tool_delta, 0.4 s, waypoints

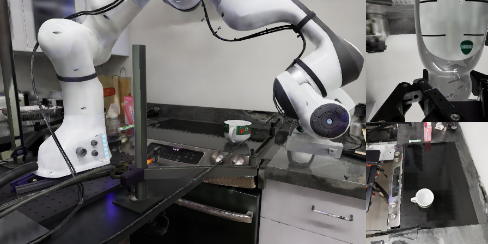R 406 123 785, 35 11 93, -93 -7 36, 61. Camera 295, 0 19 98, 100 0 0

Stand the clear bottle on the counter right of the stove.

R496480501502494493460
